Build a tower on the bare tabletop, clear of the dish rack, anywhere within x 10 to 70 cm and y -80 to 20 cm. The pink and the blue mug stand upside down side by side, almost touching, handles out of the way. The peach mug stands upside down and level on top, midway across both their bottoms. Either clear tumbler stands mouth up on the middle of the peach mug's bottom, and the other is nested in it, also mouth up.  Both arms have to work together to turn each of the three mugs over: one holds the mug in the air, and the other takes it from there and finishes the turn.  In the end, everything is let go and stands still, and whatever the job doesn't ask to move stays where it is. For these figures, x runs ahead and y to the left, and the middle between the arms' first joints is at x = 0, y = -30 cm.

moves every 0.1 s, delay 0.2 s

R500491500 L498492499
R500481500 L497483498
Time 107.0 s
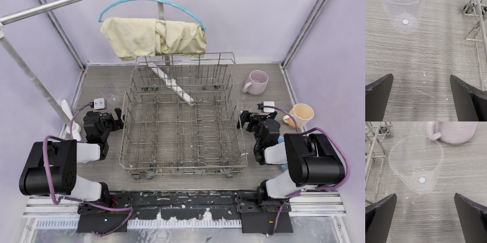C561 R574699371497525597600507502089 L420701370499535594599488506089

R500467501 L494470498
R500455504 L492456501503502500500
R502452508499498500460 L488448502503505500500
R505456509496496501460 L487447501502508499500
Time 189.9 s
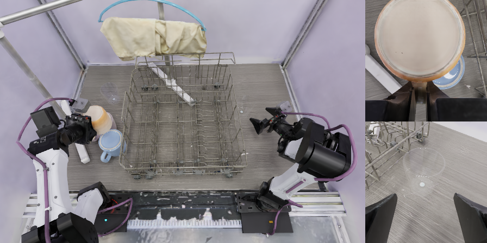C561 R581691368446510584583491555088 L412677338518567572597499476013

R513520495492508503500
R513517495492508503500
R513517495492508503500 L502500500
R513518494491508504500 L502500500
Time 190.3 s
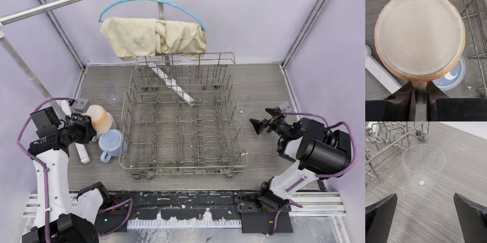C561 R581693368446510584583491555088 L412677339518566573597500476013

R513518494491508504500
R511518495491508504500
R505517495492506504500
R501514495493503503500
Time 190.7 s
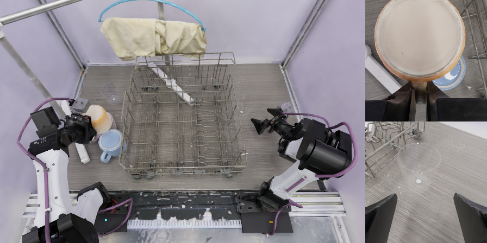C561 R584693368449511585585491552088 L412677339518566573597500476013

R499510495495501502500
R498506495497500502500
R498502497
R498499498
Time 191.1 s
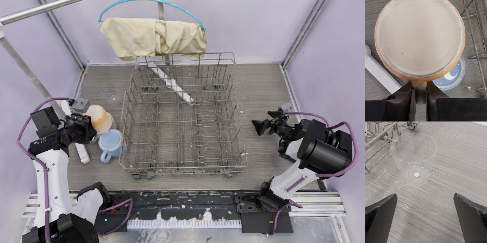C561 R585697368452515587587497549088 L412677339518566573597499477013

R499497500
R499497501
R500497501
R500497501
R500497501
R500497501
R499497501
R499498501
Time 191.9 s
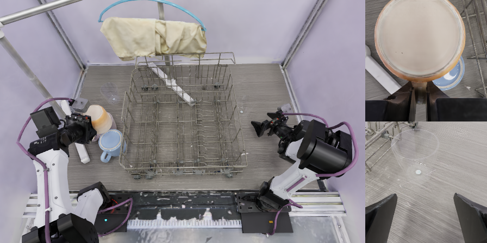C561 R585698367452516586587498549088 L412677339518566573597499477013

hold
hold
hold
hold
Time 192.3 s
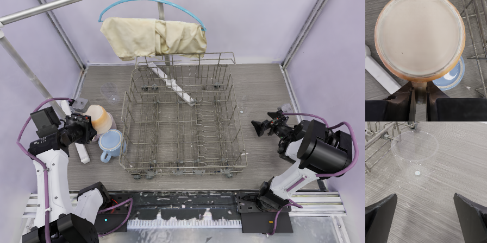C561 R585697367452515587587497549088 L412677339518566573597499477013

L501508500502500501490
L502514501503500502490
L501520501504499502490
L500517502504499502490
L497510505506499503490
L496503507506499504490
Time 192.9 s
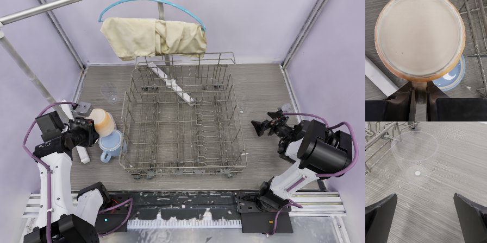C561 R585697367452515587587497549088 L413682337519567572597498476013

L496502506504499503490
L497502505502499502490
L497504504500499501490
L498508502499500501490
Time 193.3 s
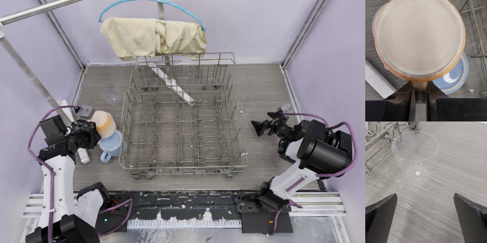C561 R585697367452515587587497549088 L413685338518565574597499477013

L498511501497500500490
L499509501
L498506501
L498503501
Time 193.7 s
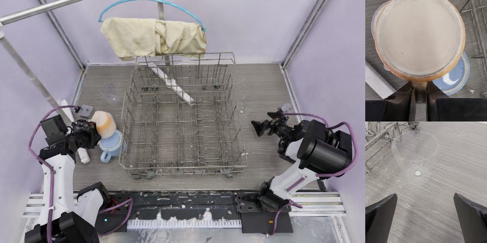C561 R585697367452515587587497549088 L413687338519566573597498477013

L498502501
L498502501
L498502501
L498503501
L499502501
L499501501
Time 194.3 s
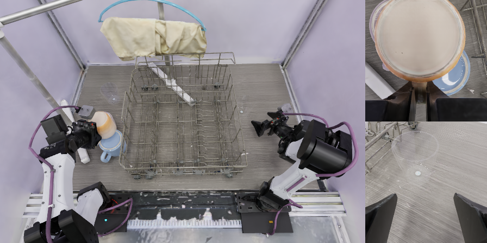C561 R585697367452515586587497549088 L413687338519567572597497477013

hold
hold
hold
hold
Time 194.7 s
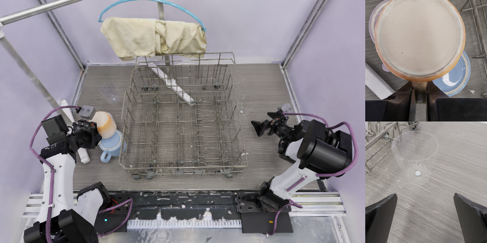C561 R585697367452515586587497549088 L413688338519566572597497476013

L503507490495499498540
L508514481489499495540
L514507474489502495538
L520500468488505494506
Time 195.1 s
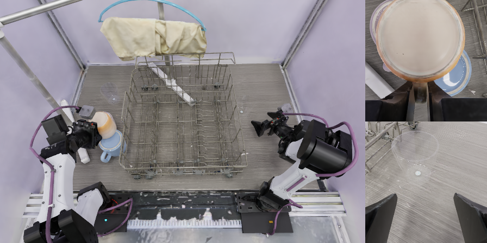C561 R585697367452515586587497549088 L413687338519566573597498477049

L518489467490506495500
L515477469494507496500
L507468475497504497534
L501465477499501497534
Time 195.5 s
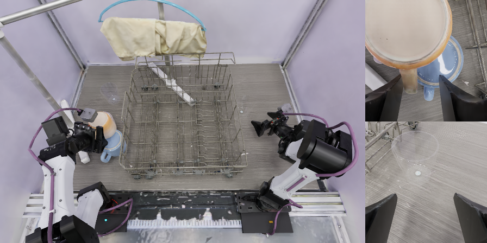C561 R585697367452515586587497549088 L416685333523569568596495473054

L491458485503494499524
L484451492506490500500
L481446503510488501500
L479443512512488501500
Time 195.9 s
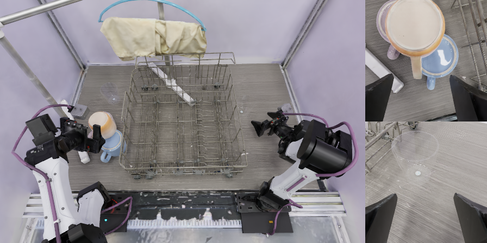C561 R585697367452515586587497549088 L411672332517565574597501477088

L482453521511491500500
L482460529510492499500
L486471535507494498500
L489480539505495497500
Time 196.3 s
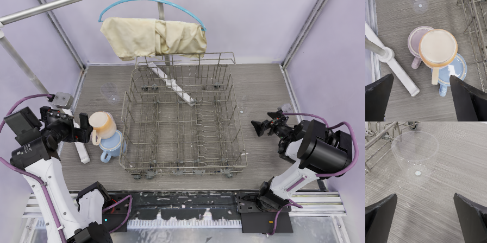C561 R585697367452515586587497549088 L405655338507552585599509486088

L494486541503495497500
L495490541502494497500
L497492542501492496500
L497496543500490495500
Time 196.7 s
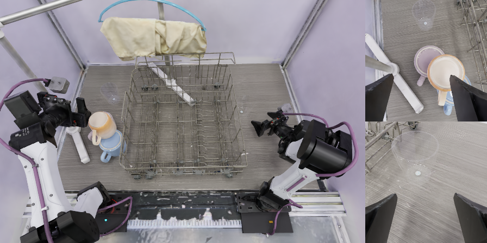C561 R585697367452515586587497549088 L404654351509550586599506486088

L497504543499489495500
L497509542498488495500
L495504529499489496500
L494504529499489497500
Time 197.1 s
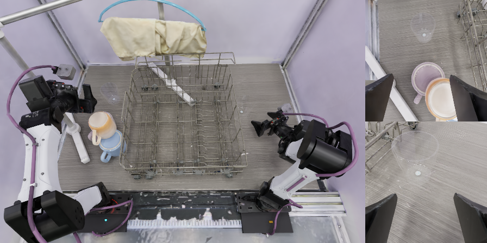C561 R585697367452515586587497549088 L406657365508552585599502489088

L494505531500489497500
L495502526500491498500
L495510529500493498500
L494512530501493499500
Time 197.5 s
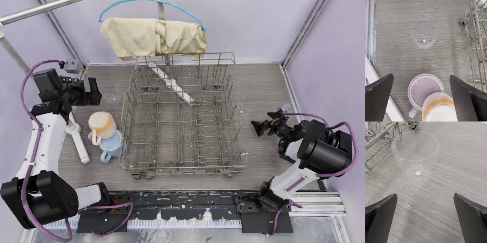C561 R585697367452515586587497549088 L407662375505553585600499495088

L494506525502494500500
L495514524500495500500
L495519523499496501500
L494514518499496501500
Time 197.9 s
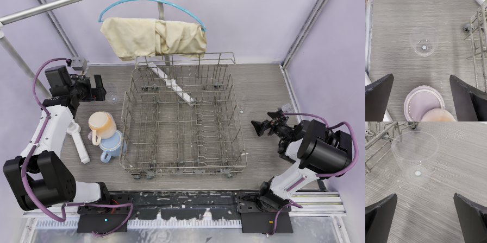C561 R585697367452515586587497549088 L407667381503553585600498497088

L495523514496498501500
L494523509495498501500
L494524508495499501500
L494524506494499502500
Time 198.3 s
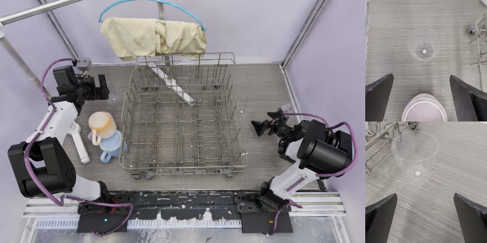C561 R585697367452515586587497549088 L407673387503554584600499497088

L496521506495500502500
L498516506495500502500
L499512507496500502500
L500509507496500501500
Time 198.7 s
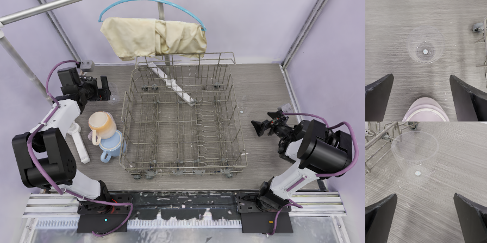C561 R585697367452515586587497549088 L406680389504557582600499497088

L499505508497500502500
L498502509
L498501509498500502500
L498502508
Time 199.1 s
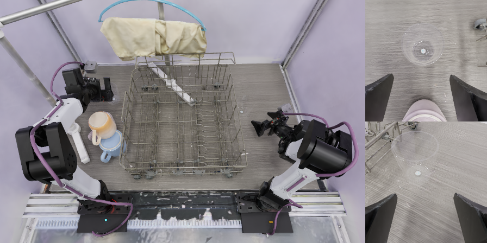C561 R585697367452515586587497549088 L408684391505559580600498495088

L496501506498499502500
L496500503
L496498502
L496498501
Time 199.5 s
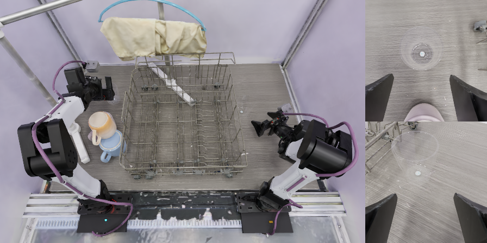C561 R585697367452515586587497549088 L408685393506560580600498494088

L496498501
L495498501
L496499501
L497502499497499501500
L499505496496500500500
L500506495496500499500
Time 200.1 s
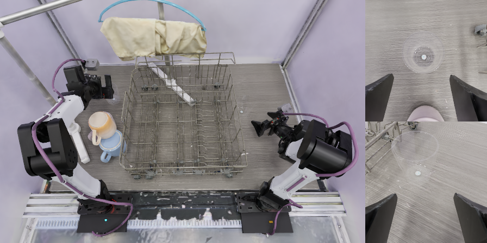C561 R585697367452515586587497549088 L407683394504559581600500495088

L500504496
L500501498
hold
hold
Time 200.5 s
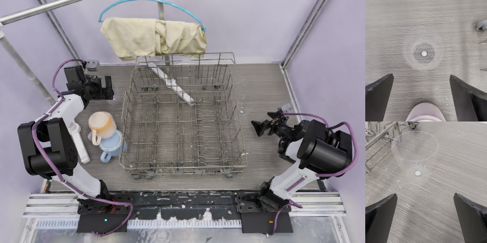C561 R585697367452515586587497549088 L407685393504561579600500495088

L499499501
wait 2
R497504505499498500500 L501507506499500500500
R494509510498496501500 L502515511498501499500
R489515516497494502500 L502524517496501499500
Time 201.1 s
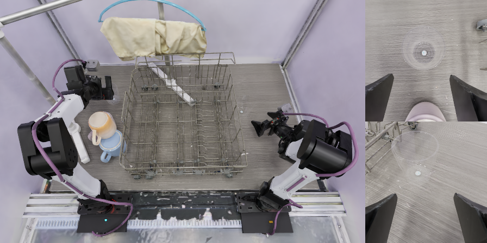C561 R585697367452515586587497549088 L407685393504562578600500495088

R483519519496492502500 L502530518495501499500
R480519519496491502500 L503524521496501499500
R480516519498491501500 L504517523
R482512517499492500500 L504507525501502500500
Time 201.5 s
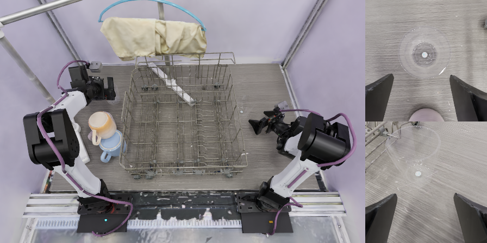C561 R582703373446518582584502554088 L407695397505568574600498495088

R482510515500492500500 L504503525
R482505514501493499500 L504501524503502500500
R482502514502493499500 L504501522
R485500510502494499500 L504501515
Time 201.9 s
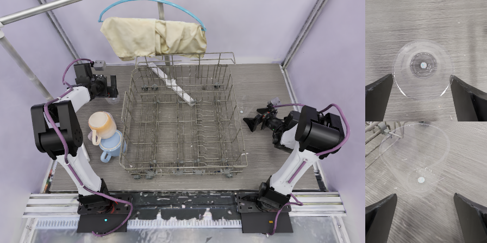C561 R578707378441519579580504559088 L407697404506568573600498493088

R487500509502495499500 L504500509
R488501507501496499500 L504498504
R488501507501495499500 L504497503
R488501506501496499500 L504498502
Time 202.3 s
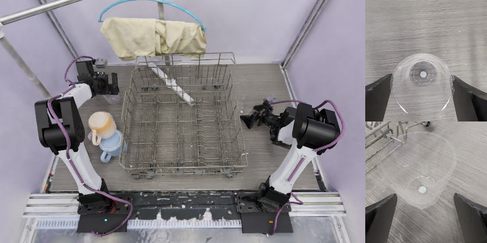C561 R574707382437518576577502563088 L407698408507567574600498493088

R489501505501496499500 L504497503
R489502504501496499500 L503497502
R489502505501496499500 L502498502
R489502505501496499500 L501498502
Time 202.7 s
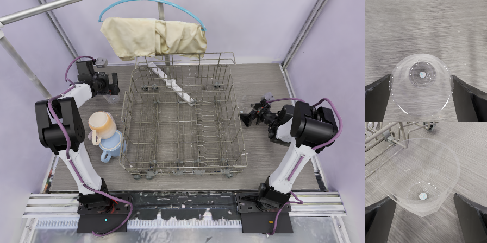C561 R572707383435518574576502565088 L408698408507567574600498492088

R491501503501497499500 L500498501
R493501501
R495501499
R495501499
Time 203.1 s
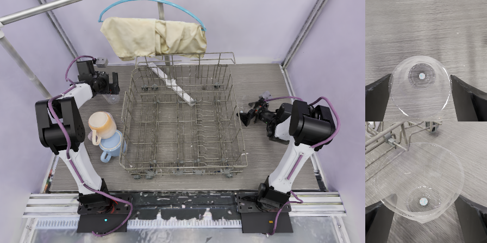C561 R570707385434517573574502567088 L408698409507566574600498492088

R496501499
R495501499
R496501499
R497501499
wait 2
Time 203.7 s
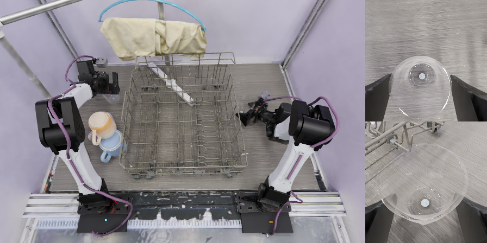C561 R569707385433517572573501568088 L408698409507566575600498492088

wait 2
R497500501500499500500
R495500503501498500500
R495500504
R497499504
